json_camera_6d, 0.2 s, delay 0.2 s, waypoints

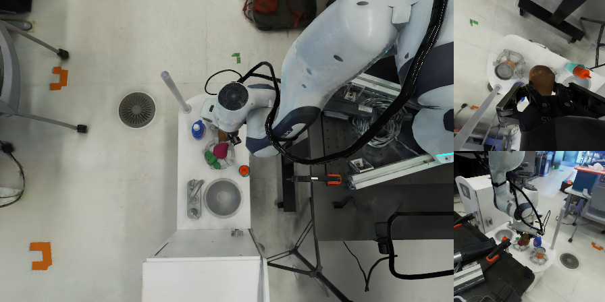R 3 -71 904, -3 16 99, 42 90 -14, 49. Camera 1035, 0 -13 -99
{"arm": {"position": [0.003, -0.071, 0.904], "rotation": [0.906, -0.411, 0.098, 0.421, 0.897, -0.136], "gripper": 0.049}}

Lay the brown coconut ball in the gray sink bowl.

{"arm": {"position": [-0.023, -0.013, 0.887], "rotation": [0.959, -0.264, 0.108, 0.276, 0.952, -0.129], "gripper": 0.008}}
